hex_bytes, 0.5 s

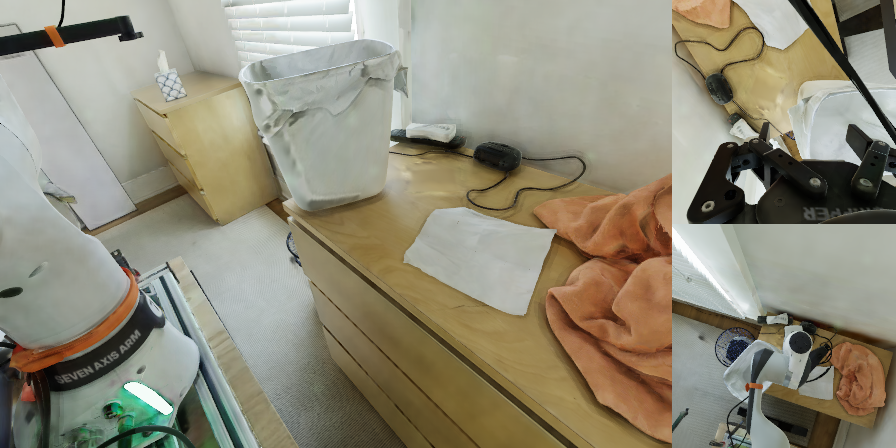R 123 36 629, -9 100 -1, -97 -9 -21, 88. Camera 423, -9 61 79, 99 15 0

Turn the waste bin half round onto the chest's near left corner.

7F380780580B7FF7FC000
